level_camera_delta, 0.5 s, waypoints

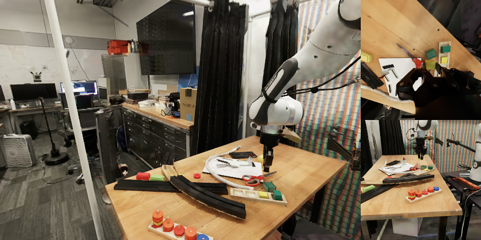R 376 413 711, -1 100 -4, -35 -4 -94, 31. Camera 512, -1 25 97, 100 2 0

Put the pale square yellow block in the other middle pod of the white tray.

R435502427504490498469
